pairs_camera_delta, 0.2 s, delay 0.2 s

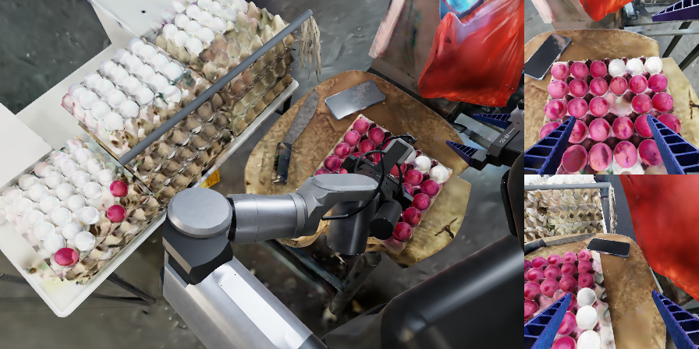R 467 -105 813, -60 -44 67, 74 -61 26, 103. L 280 -3 808, 50 -26 82, 76 60 -27, 94. Camera 984, 0 -40 -91

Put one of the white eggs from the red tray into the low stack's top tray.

R: position x=+59 y=+36 z=+1 rotation rx=-11.1 ry=+8.5 rz=-3.3 | L: position x=+52 y=-37 z=+39 rotation rx=+0.3 ry=+0.2 rz=+1.0 grip=-23
